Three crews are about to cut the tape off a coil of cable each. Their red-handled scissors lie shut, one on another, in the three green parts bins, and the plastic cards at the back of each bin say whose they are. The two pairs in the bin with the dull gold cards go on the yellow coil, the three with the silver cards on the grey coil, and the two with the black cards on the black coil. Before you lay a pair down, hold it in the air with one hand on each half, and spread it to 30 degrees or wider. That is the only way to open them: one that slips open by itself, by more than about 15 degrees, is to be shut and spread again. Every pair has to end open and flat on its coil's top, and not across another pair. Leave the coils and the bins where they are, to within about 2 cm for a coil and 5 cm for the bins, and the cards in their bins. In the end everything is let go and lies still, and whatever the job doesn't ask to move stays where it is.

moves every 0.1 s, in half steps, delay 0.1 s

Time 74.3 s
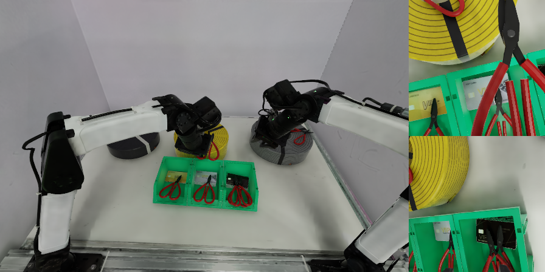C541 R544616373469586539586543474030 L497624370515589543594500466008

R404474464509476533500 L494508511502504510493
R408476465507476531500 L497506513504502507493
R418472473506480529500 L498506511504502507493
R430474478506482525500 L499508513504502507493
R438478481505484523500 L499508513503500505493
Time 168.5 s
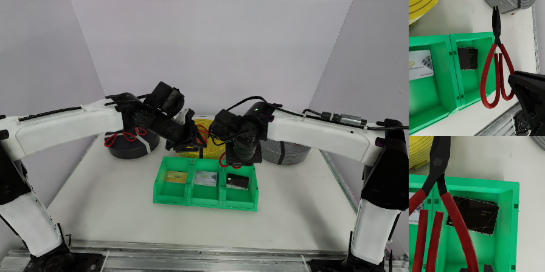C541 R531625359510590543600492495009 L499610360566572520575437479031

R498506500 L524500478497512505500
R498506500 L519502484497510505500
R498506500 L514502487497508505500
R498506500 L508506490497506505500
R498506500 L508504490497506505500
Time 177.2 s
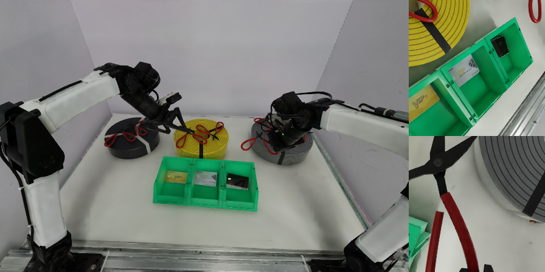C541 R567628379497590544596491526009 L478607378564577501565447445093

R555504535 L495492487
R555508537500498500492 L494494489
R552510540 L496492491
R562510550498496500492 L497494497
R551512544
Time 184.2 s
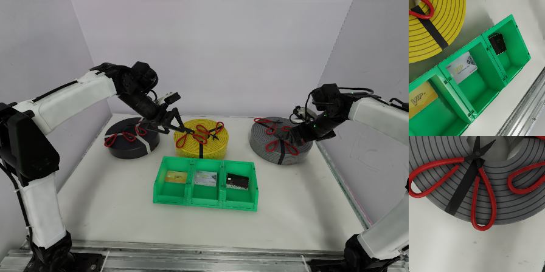C541 R593625386498590544596490524093 L478606376564577501564447444094

hold
hold
hold
hold
hold
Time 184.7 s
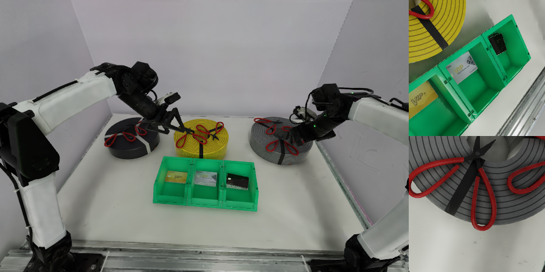C541 R593625386498590544596490524093 L478606376564577501564447444094

done
